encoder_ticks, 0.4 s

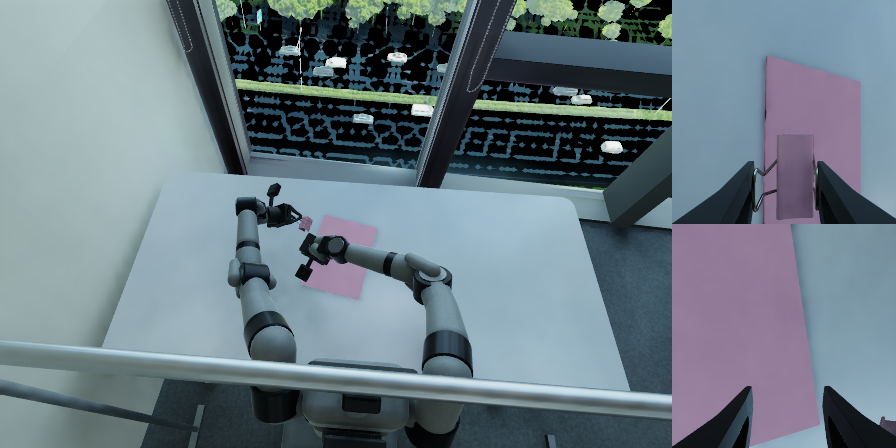R joints -62 1 -82 -71 -36 5 -56, 479 137 90, 29 12 -95, 36 91 22, 37. L joints -46 14 1 -37 18 59 -53, 603 219 111, 38 -67 -64, -13 -72 68, 32. Camera -108 45 1259, 52 2 -85, 8 -100 2
1340,2060,1113,1243,1643,2105,1408,37,1526,2210,2056,1627,2258,2724,1443,32

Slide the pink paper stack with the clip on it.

1332,1980,1102,1328,1597,2047,1358,37,1526,2210,2056,1627,2259,2724,1443,27
